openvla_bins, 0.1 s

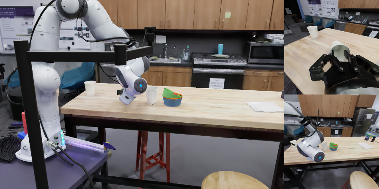R -100 -11 1436, -27 9 96, 95 -10 28, 47. Camera 481, 0 -96 -29

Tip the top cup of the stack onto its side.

128 128 128 128 128 128 139
